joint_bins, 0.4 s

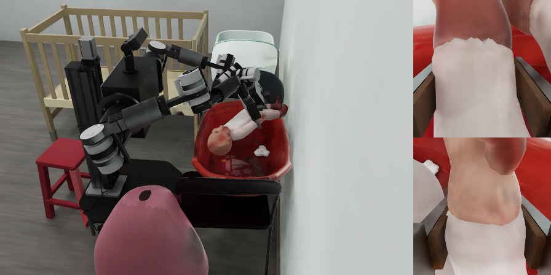R joints 19 108 -13 -49 97 71 48, 587 27 338, 40 14 -90, 33 -94 0, 32. L joints -161 -87 -32 91 150 114 -60, 638 208 322, 55 14 -82, 6 -99 -13, 40. Camera 497 -1497 1291, -9 82 -56, 99 10 0

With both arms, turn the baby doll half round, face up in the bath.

130 130 133 129 125 144 153 0 130 126 121 123 130 114 157 0
